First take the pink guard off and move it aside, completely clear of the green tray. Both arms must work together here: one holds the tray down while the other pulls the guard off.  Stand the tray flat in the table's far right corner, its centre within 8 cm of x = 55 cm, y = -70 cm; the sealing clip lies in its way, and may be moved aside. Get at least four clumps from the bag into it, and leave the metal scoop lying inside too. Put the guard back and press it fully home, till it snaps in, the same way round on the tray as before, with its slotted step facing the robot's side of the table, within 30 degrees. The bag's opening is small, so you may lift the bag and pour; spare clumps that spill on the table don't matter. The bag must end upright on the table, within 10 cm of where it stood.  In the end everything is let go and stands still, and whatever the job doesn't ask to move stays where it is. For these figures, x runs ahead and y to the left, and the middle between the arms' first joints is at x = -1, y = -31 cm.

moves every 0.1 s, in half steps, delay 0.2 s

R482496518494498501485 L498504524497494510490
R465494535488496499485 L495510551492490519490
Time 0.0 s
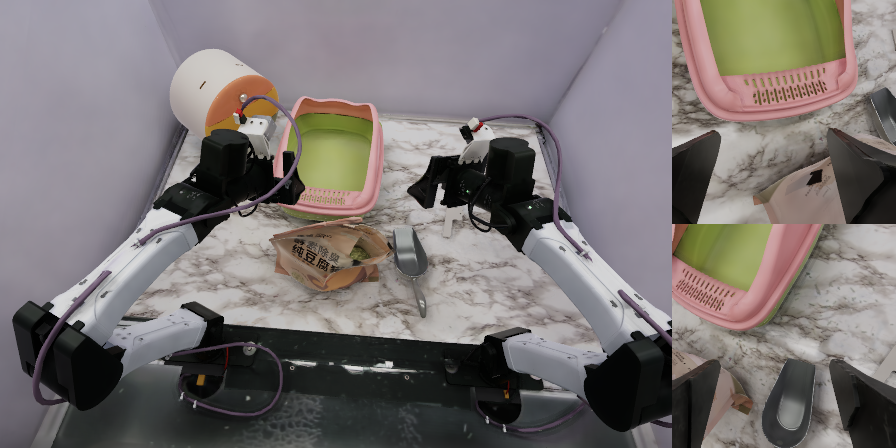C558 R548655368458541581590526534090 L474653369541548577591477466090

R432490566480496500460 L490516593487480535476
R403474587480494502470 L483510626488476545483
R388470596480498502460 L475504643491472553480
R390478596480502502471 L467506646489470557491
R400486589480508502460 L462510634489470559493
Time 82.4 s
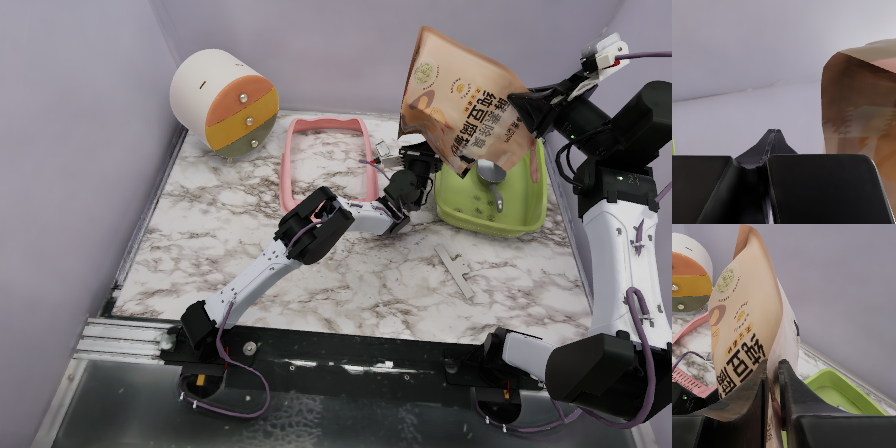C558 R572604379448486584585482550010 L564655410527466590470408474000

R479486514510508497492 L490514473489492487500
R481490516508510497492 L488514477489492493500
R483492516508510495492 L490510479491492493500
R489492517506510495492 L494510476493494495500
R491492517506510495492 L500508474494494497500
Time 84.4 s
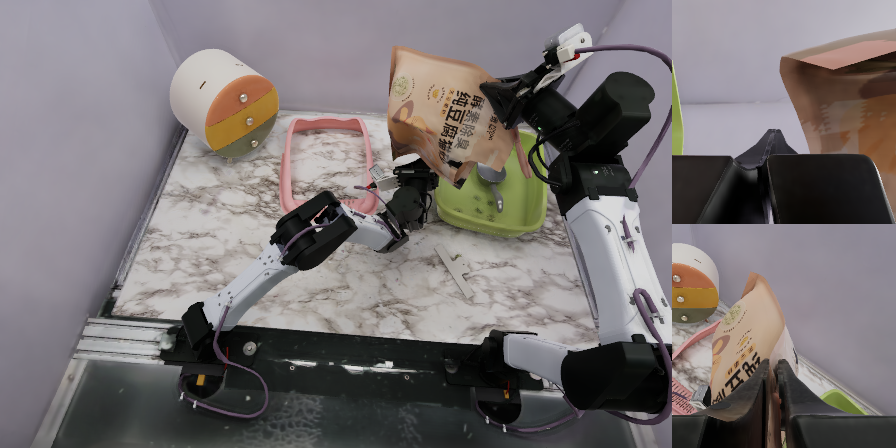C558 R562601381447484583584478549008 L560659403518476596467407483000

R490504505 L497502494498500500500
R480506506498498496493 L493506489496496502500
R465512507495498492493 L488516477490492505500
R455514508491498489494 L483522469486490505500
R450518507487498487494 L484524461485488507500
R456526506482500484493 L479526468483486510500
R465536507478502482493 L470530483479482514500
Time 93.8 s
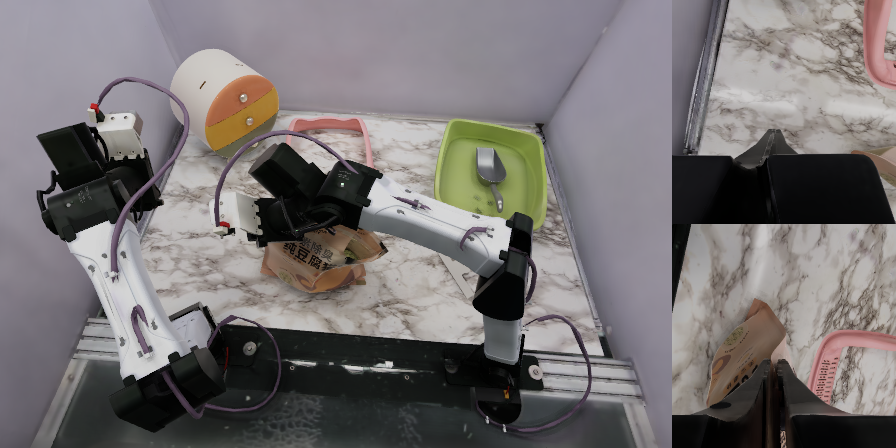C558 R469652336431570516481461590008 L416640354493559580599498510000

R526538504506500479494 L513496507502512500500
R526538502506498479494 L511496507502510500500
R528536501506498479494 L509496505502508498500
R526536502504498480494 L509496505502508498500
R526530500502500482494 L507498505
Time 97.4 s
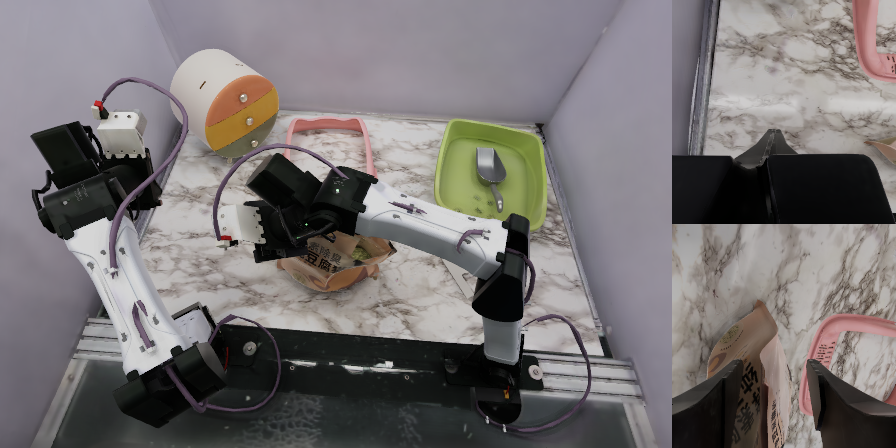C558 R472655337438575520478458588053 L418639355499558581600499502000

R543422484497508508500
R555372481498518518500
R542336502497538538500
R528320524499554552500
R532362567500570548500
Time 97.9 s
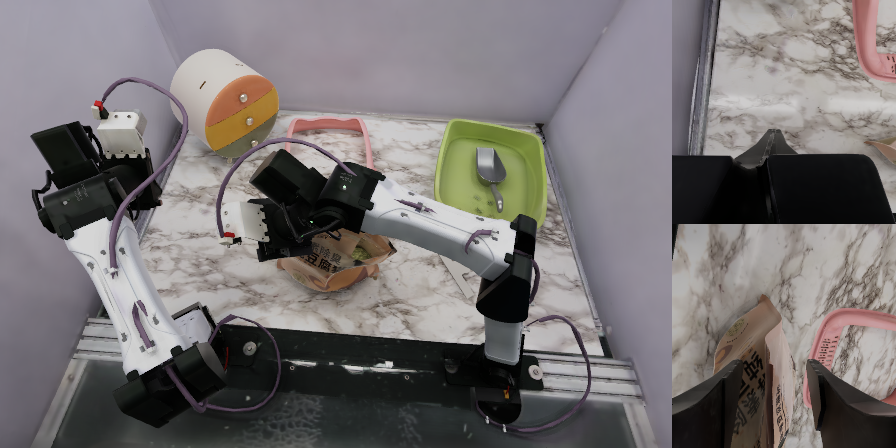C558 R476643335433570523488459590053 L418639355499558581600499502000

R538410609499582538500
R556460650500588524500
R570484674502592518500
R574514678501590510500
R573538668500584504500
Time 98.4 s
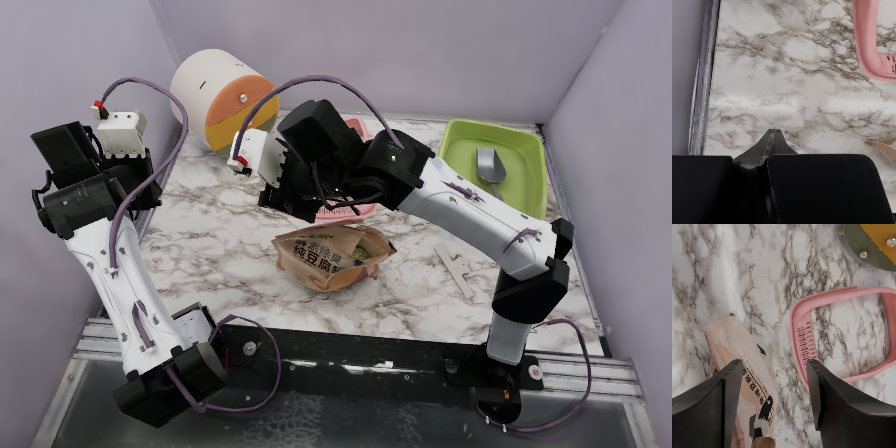C558 R483630353437557553535460585053 L418640354499558581600499502000

R575556658498580500500
R578560652498578500500
R581562645500578502500
R585566641500578504500
R588572635502578504500
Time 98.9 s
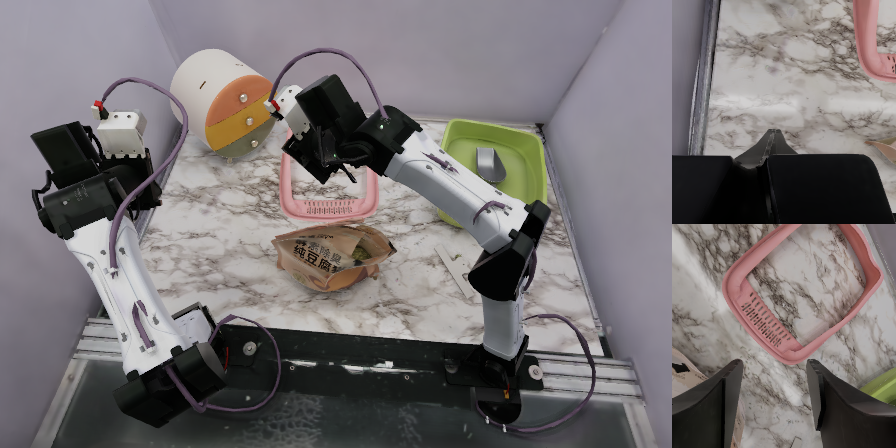C558 R494642378465562570565462566053 L418640354499558581600499503000

R592576632502578504500
R592582626505578506500
R591586622507578505500
R593592614509580507500
R592594610511580507500
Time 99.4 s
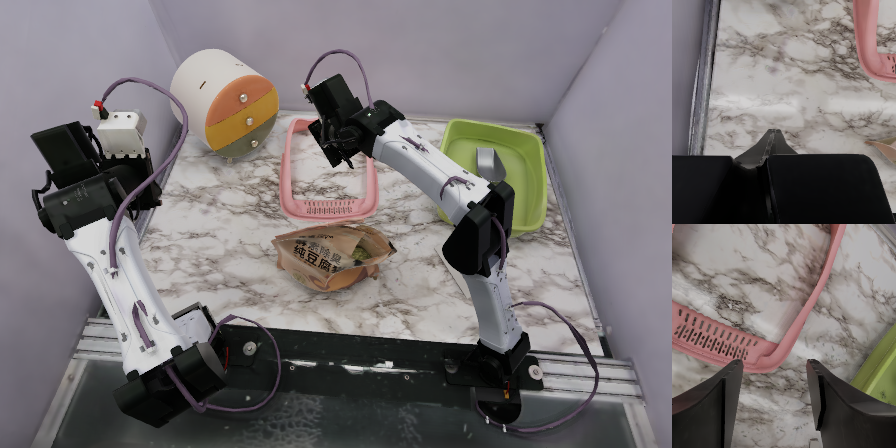C558 R508661401497565576587464534053 L418640354499558581600499503000

R587590595513570507500
R580584581514562505500
R559564555512544501500
R542544542514532501500
R523518528512520499500
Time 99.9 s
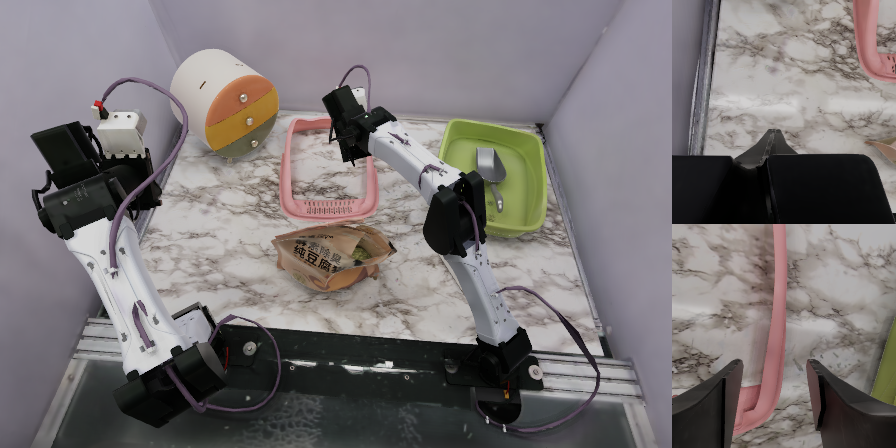C558 R521682417523565573594466500053 L418640354499558581600499503000

R518502518512514499500
R521502512508512495500
R523504508505512493500
R525506506503512492500
R526506504501512492500
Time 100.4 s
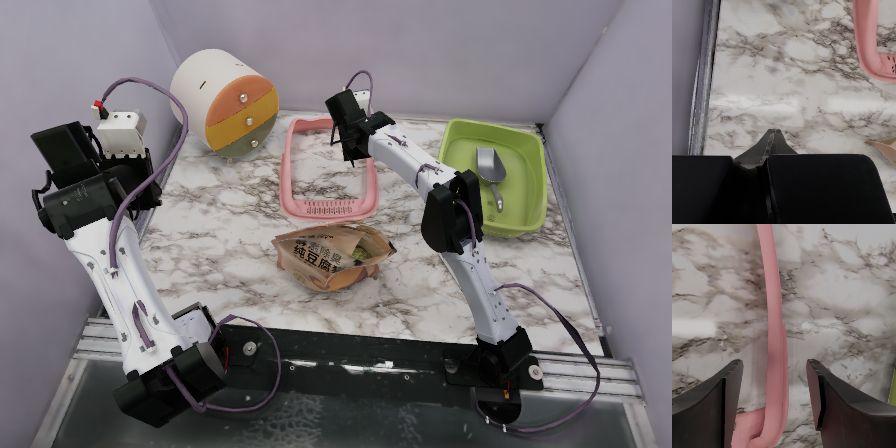C558 R520684420524562575595469495053 L418640354499558581600499503000

R522508504501510494500
R518508502499506494500
R512504501
R508502499
R504502498
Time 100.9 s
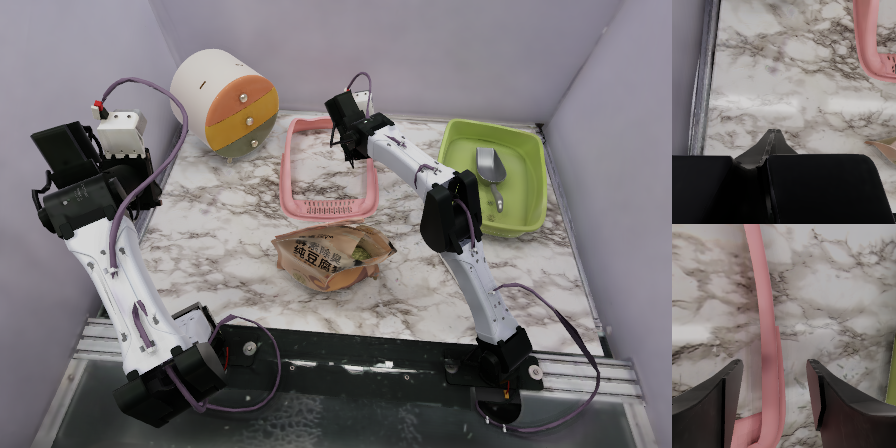C558 R522684421529560575594467490053 L418640354499558581600499503000

R504502498
hold
hold
hold
hold
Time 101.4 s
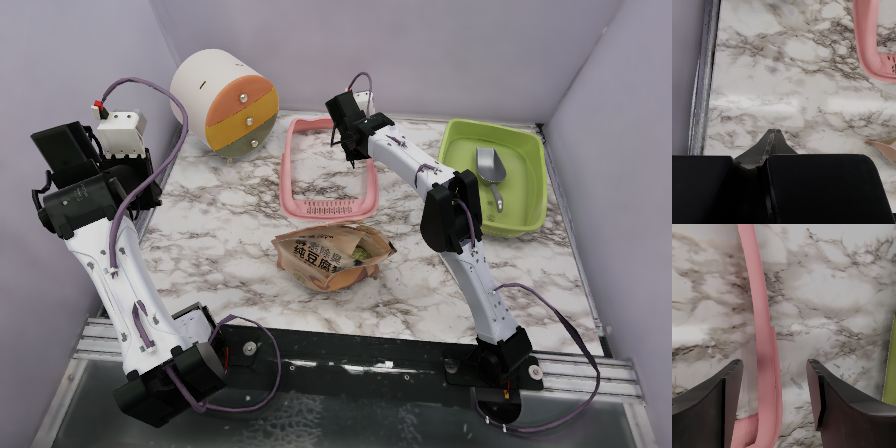C558 R523684421530560574594466490053 L418640354499558581600499503000

R503518506
R509536513
R514568521
R514592527500500502500
R507592530
R499580528502496504500
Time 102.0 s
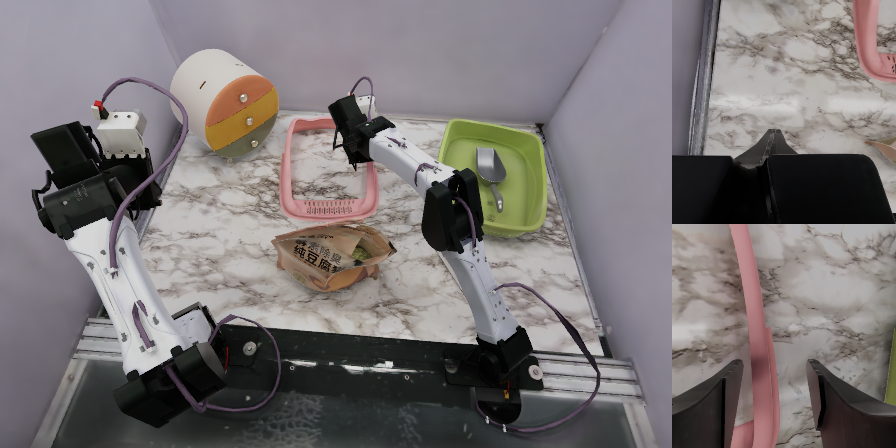C558 R526691422532561572593464489053 L418640354499558581600499503000

R490556523505494506500
R486534519507494505500
R481516514505494508500
R483508512505494506500
R485508507503494506500
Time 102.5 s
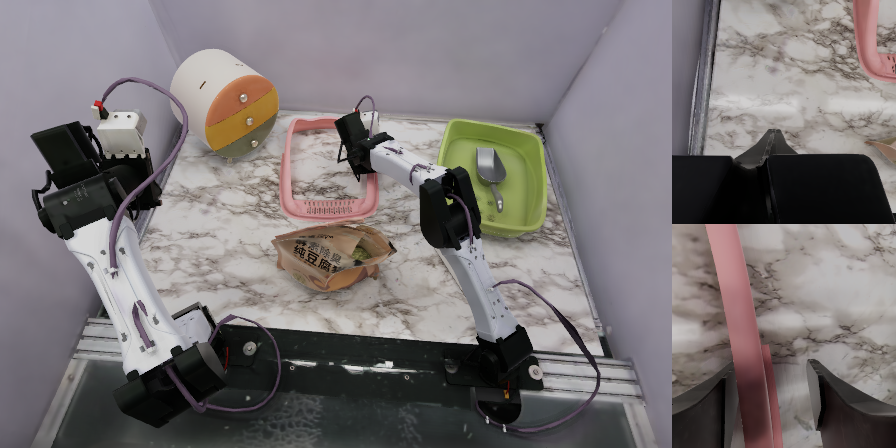C558 R529703425534560572592464487053 L418640354499558581600499503000

R486506505503494506500
R486506503500494504500
R488508501500494504500
R488504501500494504460
R490504501500496502460
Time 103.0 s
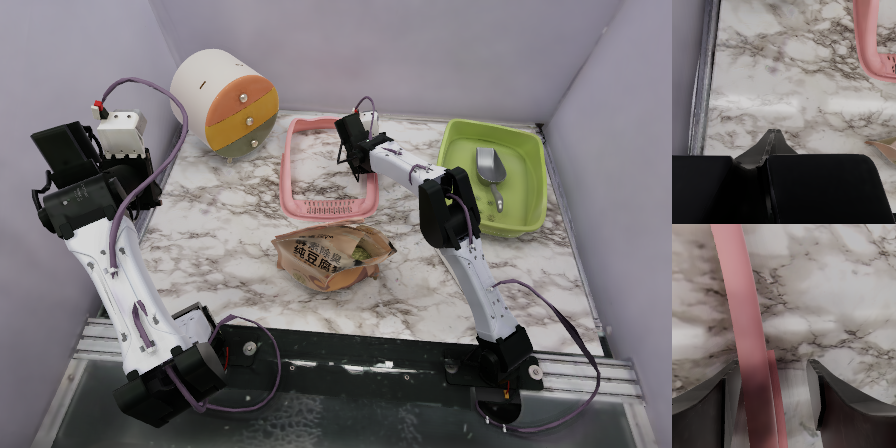C558 R528703426533560573593465487053 L418639354499558581600499503000

R492498501500496502460
R494492503500498502485
R496492502502500500492
R496492502502502502492
R496492502502502502492
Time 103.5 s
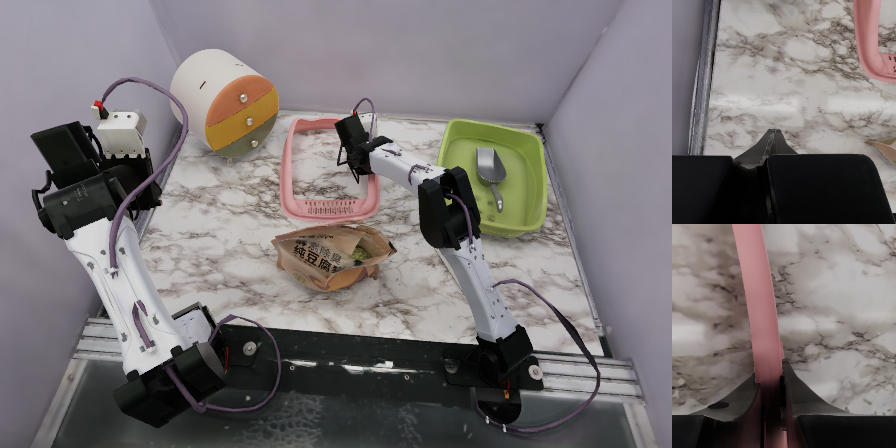C558 R528705425531561573593465490009 L418639354499558581600499503000

R496468502
R496442504
R506398503
R514362503
R548352494502504504492
R581348485498506504492
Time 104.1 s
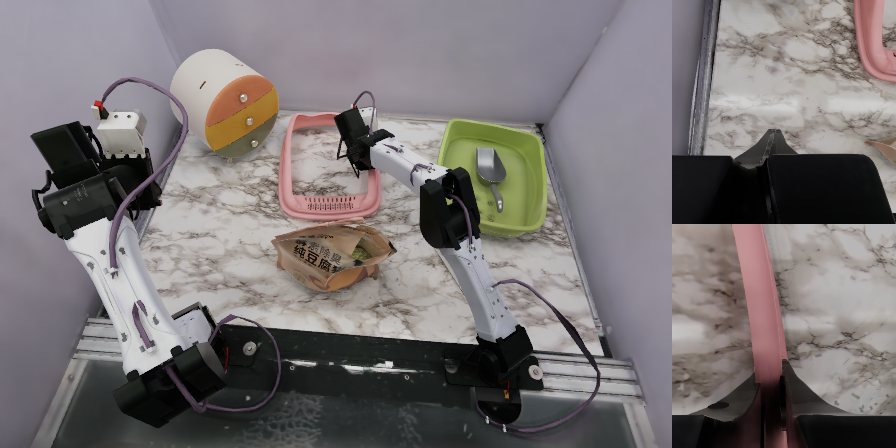C558 R527697426531561573593465490009 L418639354499558581600499503000

R612354474498506504492
R636344472501508506492
R645348465505506508492
R639362461507504507492
R635392460507502507492
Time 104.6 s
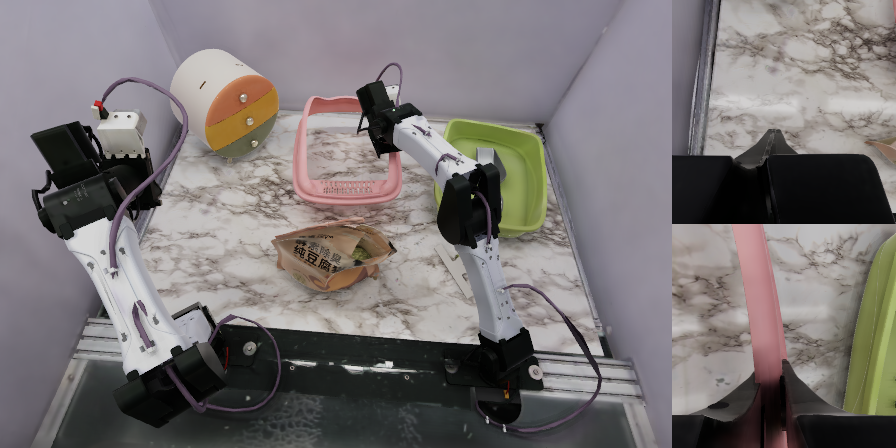C558 R546678423534565569593465487009 L418639354499558581600499503000

R634412468507504505492
R632430474509506505492
R635434478512508503492
R638438475514510503492
R642436475516512501492
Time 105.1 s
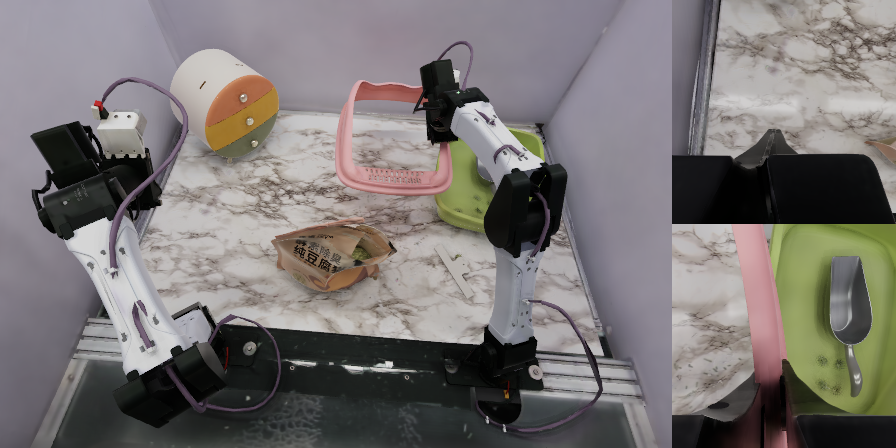C558 R574668415538567564592466482009 L418639354499558581600499503000

R640440475518512500492
R638446473518512498492
R636460472518510498492
R636470470518510498492
R632482468518508498492
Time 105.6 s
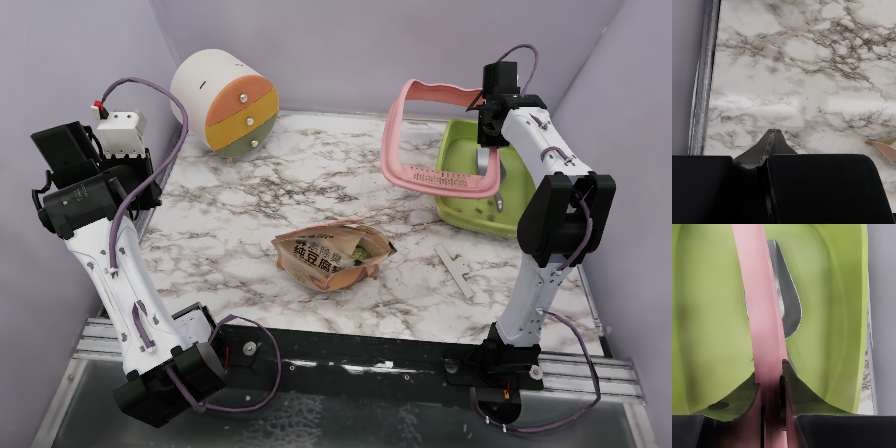C558 R603666409546567559589465471009 L418639354499558581600499503000

R628488468520508498492
R610494474522504498492
R597496479522502498492
R560496493522498496492
R533494505522496496492
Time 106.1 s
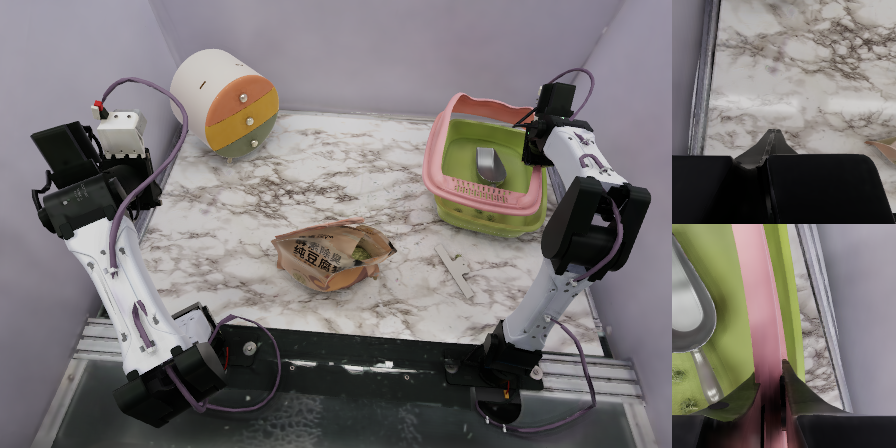C558 R629675399551568553586465462009 L418639354499558581600499503000

R505482514522494496492
R497472512518492496492
R497466508514494497492
R499462506514496497492
R498462504512498497492
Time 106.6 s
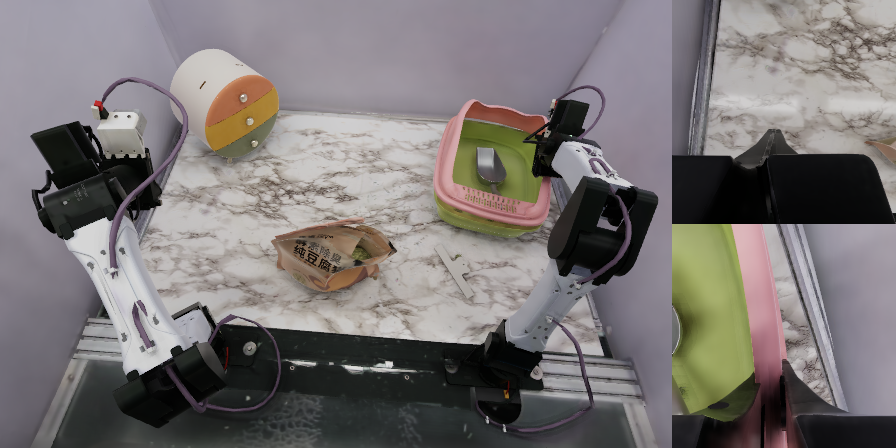C558 R633679399552565556585466461009 L418639354499558581600499503000

R498462504514498497492
R498462504512498497492
R501468506510498499492
R501482506506500499492
R500498504
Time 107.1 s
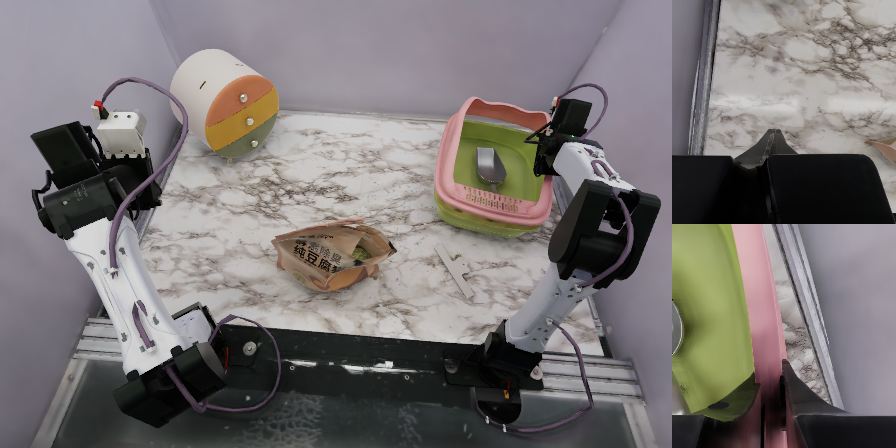C558 R633674399552561560585466460009 L418639354499558581600499503000

R502502502
R502504502
R502504502
R502502502
R502502502
R502502502
R502502502
R500502502
R500502502
R502510504500500500492
R504520504500498498492
R506532503
R506548501498496496492
R504558498494496497492
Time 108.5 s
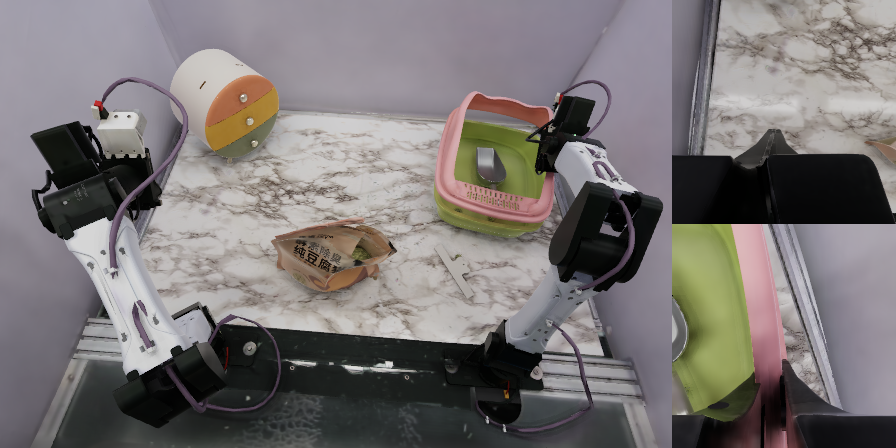C558 R633673400552559561585467459009 L418639354499558581600499503000

R499566492490496499492
R499556492490496499492
R499542492492498499492
R499532492494498499492
R499532492494498501492
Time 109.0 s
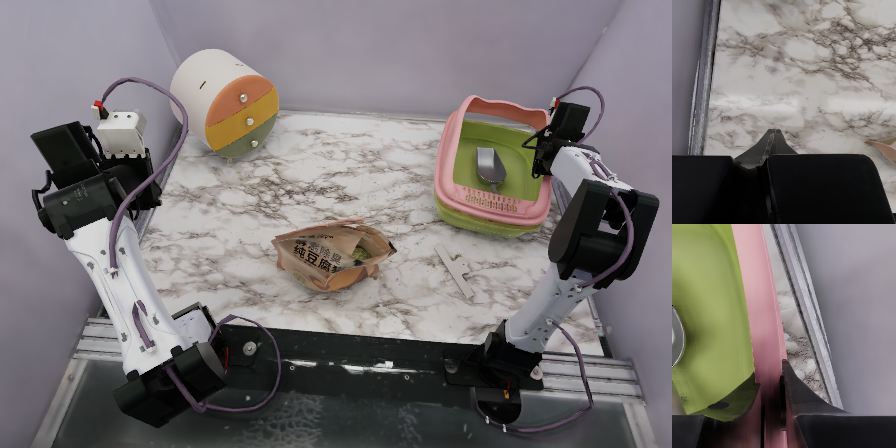C558 R634677400552559561585466460009 L418639355499558581600499503000

R499534490494498501492
R499534490492498501492
R499530490492498501519
R499520494494498501519
R500510496498498500517
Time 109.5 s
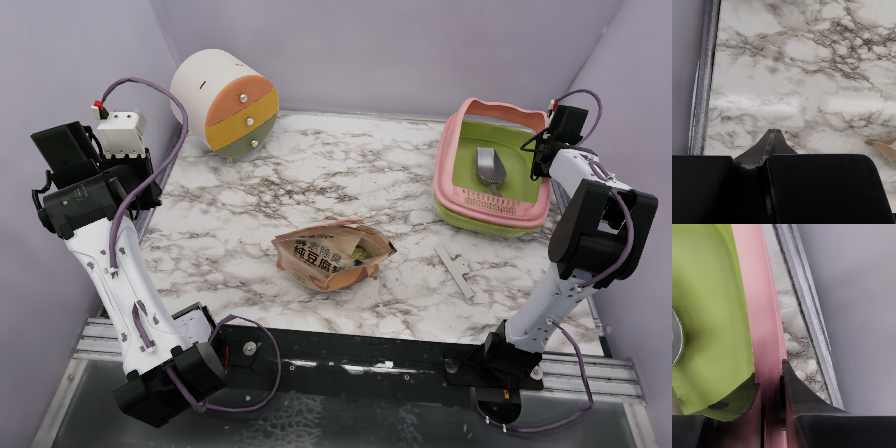C558 R634680400552560561585465461010 L418639355499558581600499503000

R499510494
R499512490
R499506492
R499504494
R499512494
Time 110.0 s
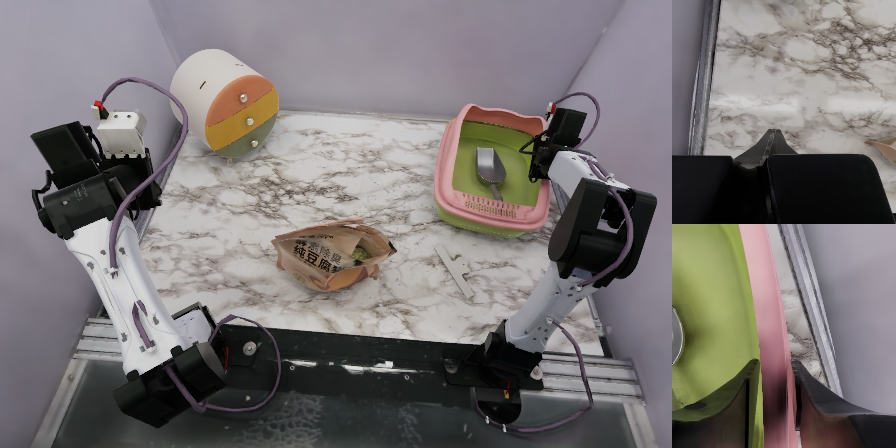C558 R634681400551559562586466462027 L418639355499558581600499503000

R497518494
R497530494
R500530500
R502524504
R503522506
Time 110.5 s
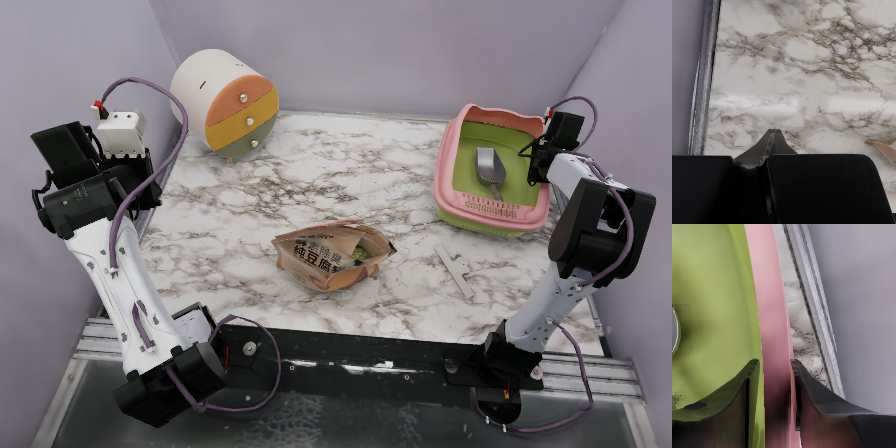C558 R633684399551561561586465463027 L418639355499558581600499503000

R500526504
R500532502
R500532502
R498534502
R498536500
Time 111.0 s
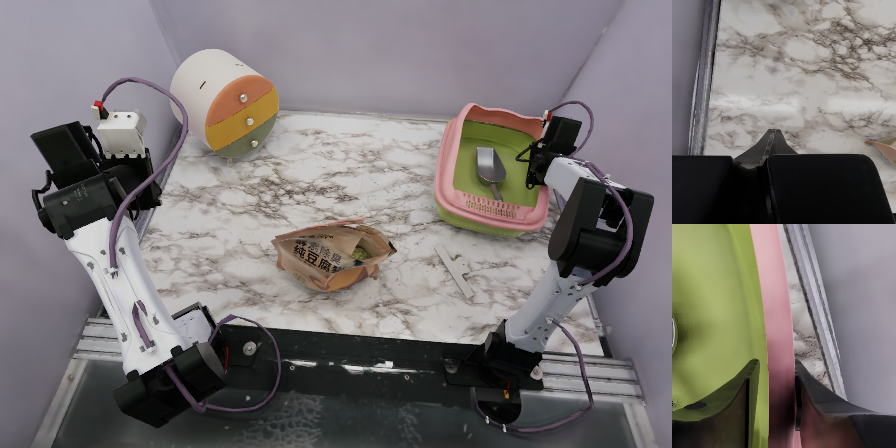C558 R634686399551559562586465462027 L418639355499558581600499503000

R498536498
R498534496494502503500
R495534494492502503500
R495536492492502505500
R495536490490502505500
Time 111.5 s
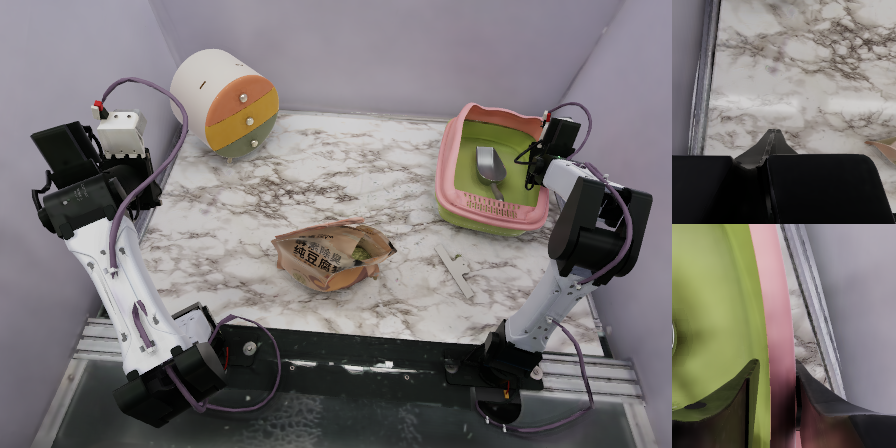C558 R634686401552557564585465462027 L418639355499558581600499503000

R497536490490502505500
R495534490490502505500
R493534489490502505500
R493532487490502505500
R493532485488500505500
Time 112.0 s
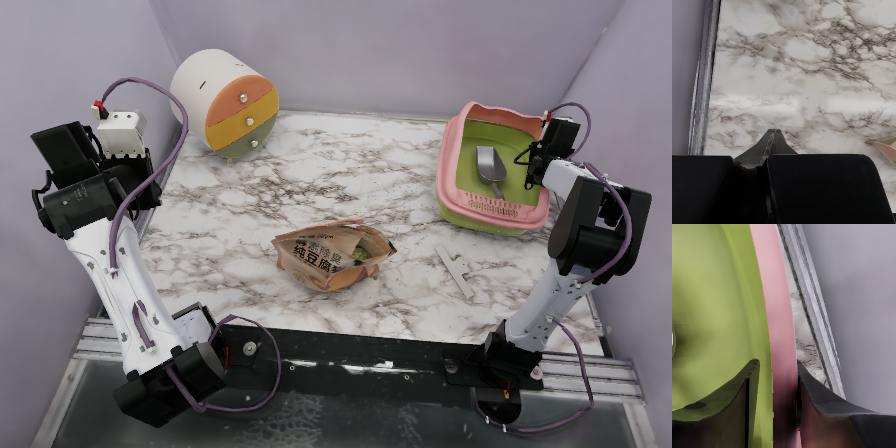C558 R635686401553556564585465461027 L418639355499558581600499503000

R495532484488502505500
R495532484488502505500
R493532485488502505500
R495522488491500507500
R495514492491500509500
R496498496491498509500
R494482503491496511500
R494474503493496509500
R494468503497498508500
R494468503
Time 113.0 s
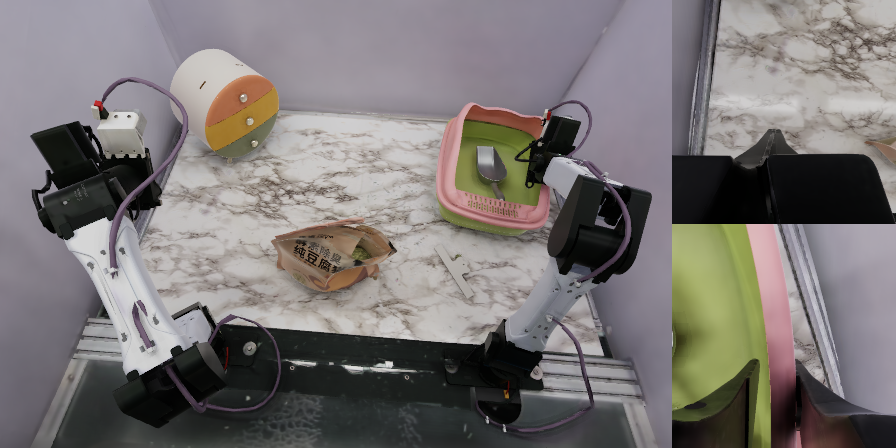C558 R635686401552559562586465462027 L418639355499558581600499503000

R494470505
R495470507
R497470506
R497470506504498502474
R497470506504498502474
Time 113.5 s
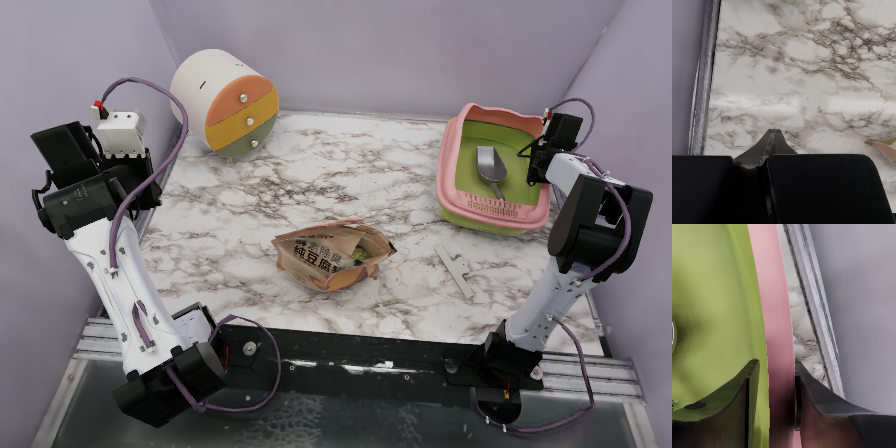C558 R635686401551561561586465463022 L418639355499558581600499503000

R495472509504498502483
R493474509504498502493
R493474509506498501493
R493476511506498501493
R495474512508498499493
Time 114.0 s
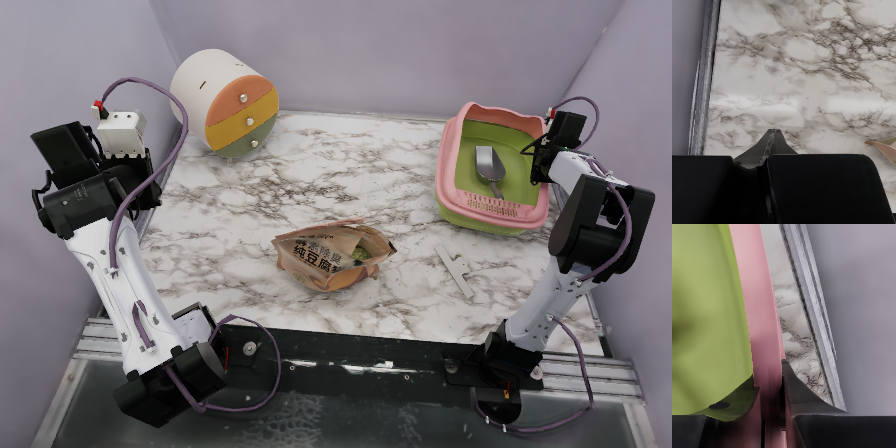C558 R635685400551563559586466463009 L418639355499558581600499503000

R495470512508498499493
R497462512508498499493
R497454512510498497493
R499450514510498497493
R501448516512498497493
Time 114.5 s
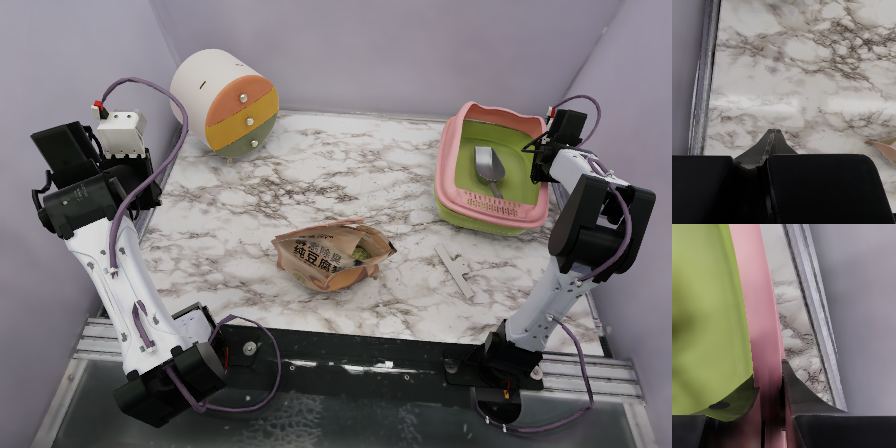C558 R635684399549565558587466464009 L418639355499558581600499503000

R502450518514498495493
R504452520516498495493
R504452522518500494493
R506452522518500494493
R506452522518500494493
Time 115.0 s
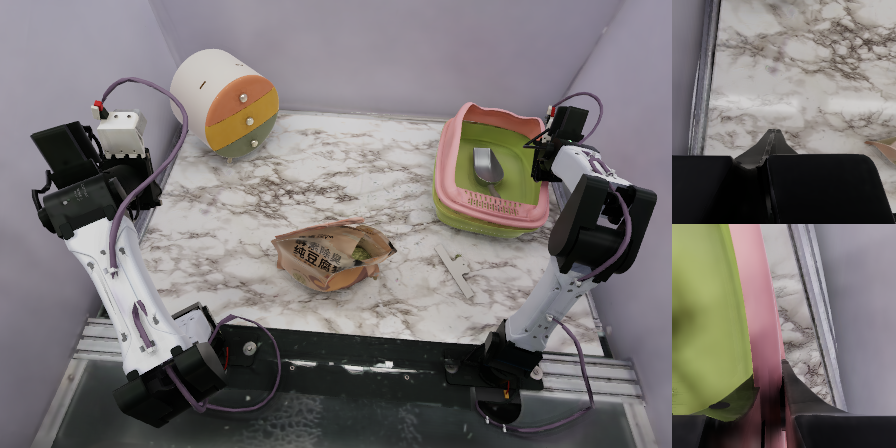C558 R634683398548567556587466465009 L418639355499558581600499503000

R506454522517500492493
R506454522517500492493
R506454522518500494493
R506456522518500494493
R508456519518500494493
R510460519516500495493
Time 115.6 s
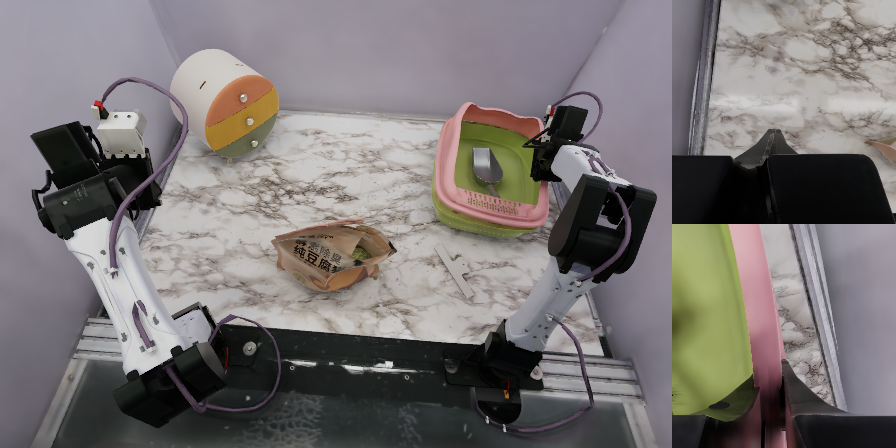C558 R633683399548567557588467466009 L418639355499558581600499503000

R510468517514502495493
R509482513510502495493
R507494505
R504508498
R498536482486502503493
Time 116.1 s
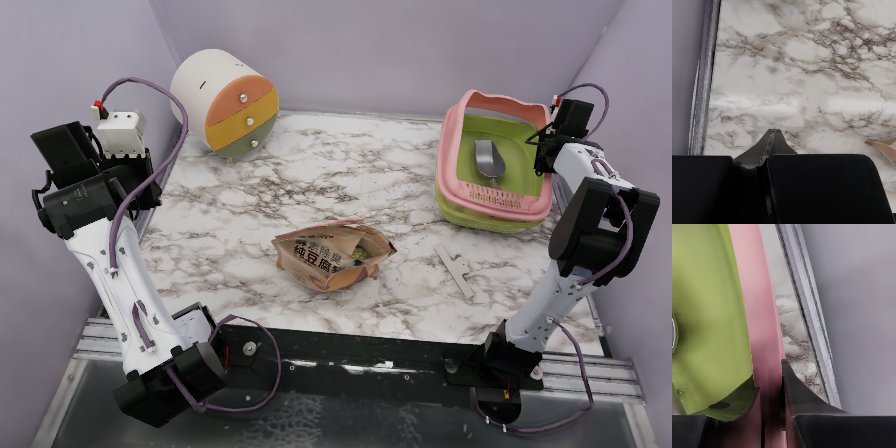C558 R635672404551555566586468461009 L418639355499558581600499503000

R496558474478502506493
R495562472478502506493
R496560474478500506493
R496556478480500506493
R496552480482500506493
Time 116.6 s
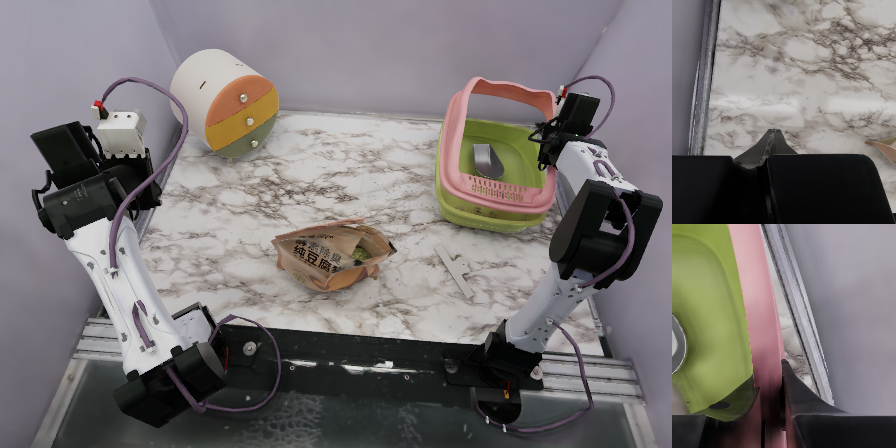C558 R635671404551555567586468461009 L418639355499558581600499503000

R499544484486500505493
R499530490490500503493
R502510496
R502496502
R504490504
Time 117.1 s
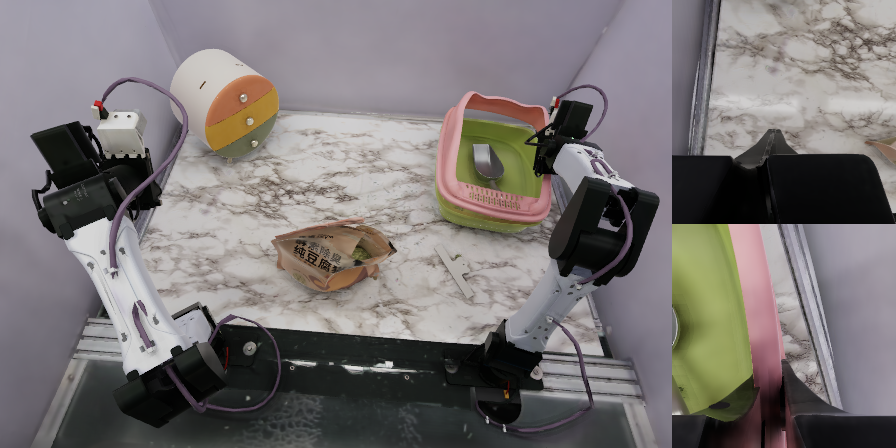C558 R634679401549562561587467464009 L418639355499558581600499503000

R502490504
R502490504
R502490504
R502490504
R502492504
R500490504
R500492504
R503496506504500496493
R505502508503500492493
R507510507501500490493
R509518505499500488493
R506526503497500488493
R504528502495500490493
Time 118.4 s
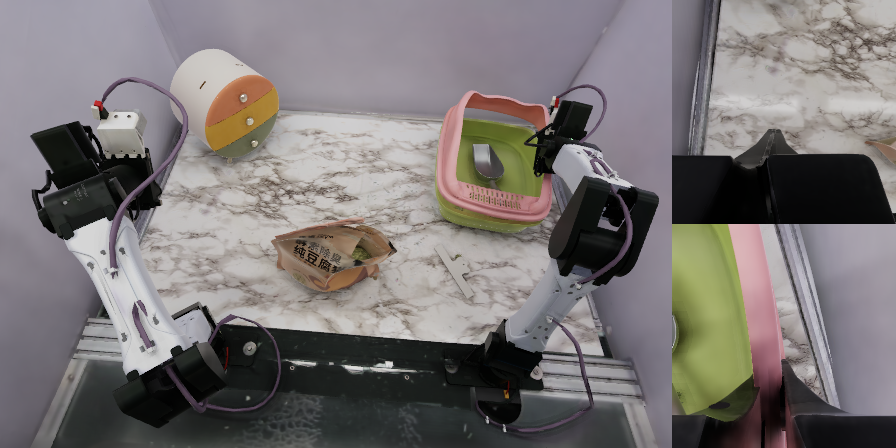C558 R635678402550559563586466463009 L418639355499558581600499503000

R502532502495502492493
R498534502495502494493
R496530500496502496493
R494526501
R494520501
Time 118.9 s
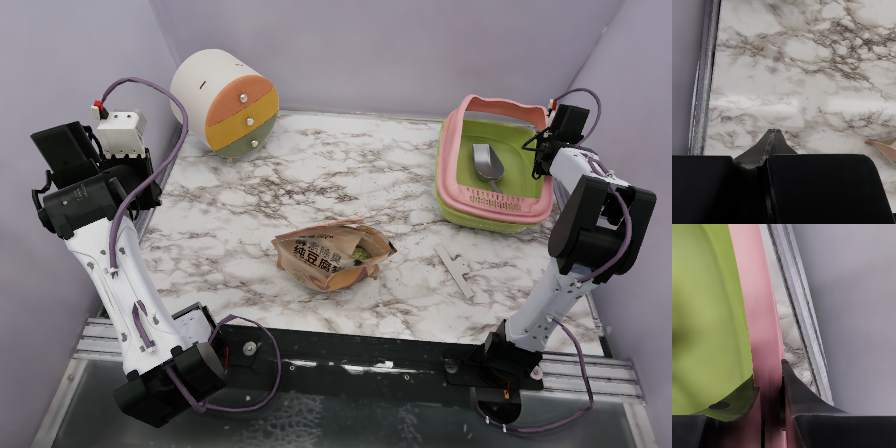C558 R636680403552558563585463463009 L418639355499558581600499503000

R496518500
R496520500
R494520501
R494518499
R496514496
R500506498
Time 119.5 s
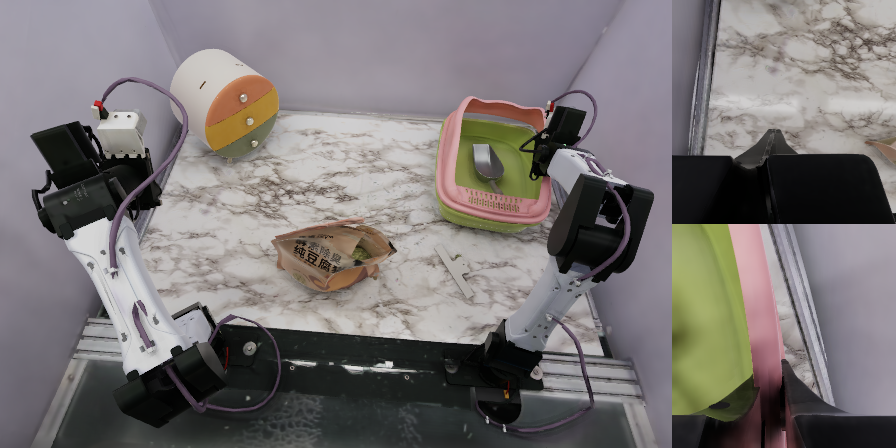C558 R636682403553558562585461464009 L418639355499558581600499503000

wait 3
R502504496
R501506494496502500493
R499510494
R499514492
R501514492
R501512492
R501510492
R501510492
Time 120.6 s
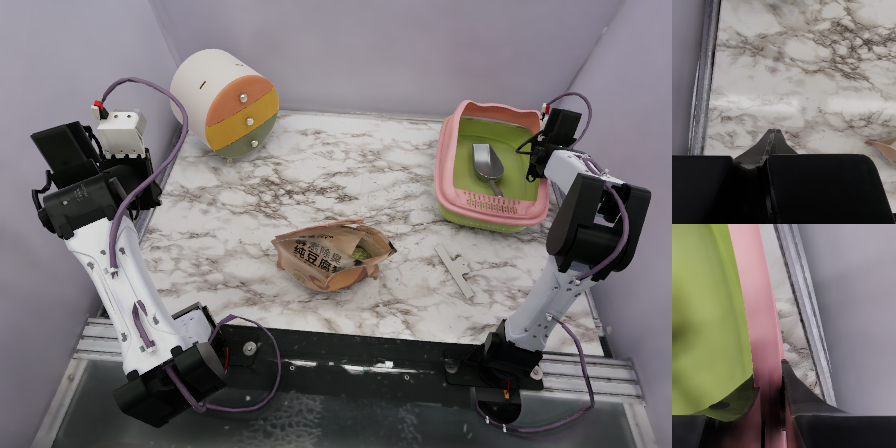C558 R635683403553558562585461464009 L418639355499558581600499503000

R501510492496504500539
R501510492496504500539
R501510492496502500533
R497510492
R497508494
R498506496
